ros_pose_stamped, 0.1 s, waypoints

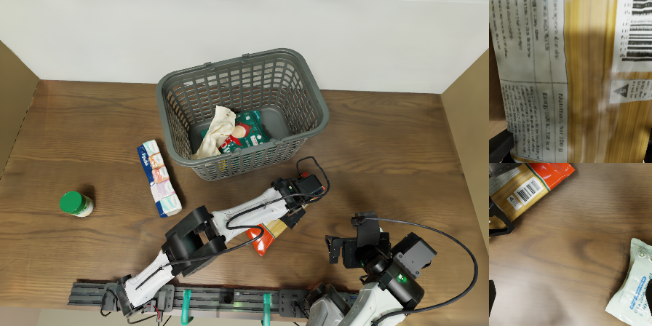R 170 -323 148, 53 7 -84, 11 -99 -1, 104. L 265 -173 22, 10 -11 -99, -70 -72 1, 76. Camera 70 -45 893, 38 1 -93, 4 -100 0
right_pose: {position: {x: 0.1703, y: -0.3234, z: 0.1482}, orientation: {x: -0.959, y: -0.052, z: -0.278, w: 0.021}}
right_gripper: {position: 0.1045}
left_pose: {position: {x: 0.2647, y: -0.1729, z: 0.0217}, orientation: {x: 0.924, y: -0.376, z: 0.070, w: 0.033}}
left_gripper: {position: 0.0764}

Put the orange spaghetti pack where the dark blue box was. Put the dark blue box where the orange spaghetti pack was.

right_pose: {position: {x: 0.1699, y: -0.3241, z: 0.1481}, orientation: {x: -0.958, y: -0.056, z: -0.280, w: 0.015}}
right_gripper: {position: 0.1052}
left_pose: {position: {x: 0.2653, y: -0.1710, z: 0.0207}, orientation: {x: 0.925, y: -0.374, z: 0.069, w: 0.029}}
left_gripper: {position: 0.0703}
